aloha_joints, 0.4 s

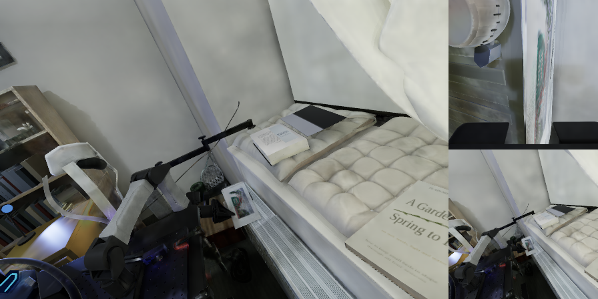R joints 68 171 82 37 57 -44, 298 318 -189, 90 0 -43, 43 2 90, 7. Camera 400 -387 457, -1 91 -42, 90 -17 -39
[1.192, 2.978, 1.423, 0.647, 0.994, -0.770, 0.09]

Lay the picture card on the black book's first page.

[1.205, 2.824, 1.278, 0.681, 1.037, -0.799, 0.00]
